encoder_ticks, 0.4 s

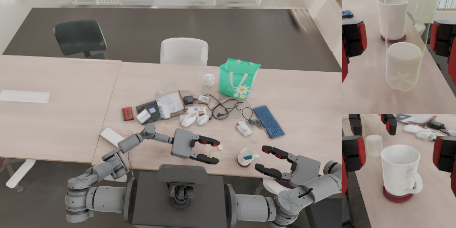R joints -16 25 67 38 -103 -123 21, 334 -487 161, 45 85 -28, 89 -46 3, 106. L joints -123 -98 145 -56 -102 48 86, 377 -233 104, -13 -97 -22, -99 13 0, 106. Camera -147 21 1364, 53 3 -84, 6 -100 0
1860,2333,2806,2483,874,643,2289,106,654,931,3693,1411,891,2592,3028,106

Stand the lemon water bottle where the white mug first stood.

1861,2334,2804,2488,874,649,2285,106,637,1060,3713,1243,868,2600,2928,106
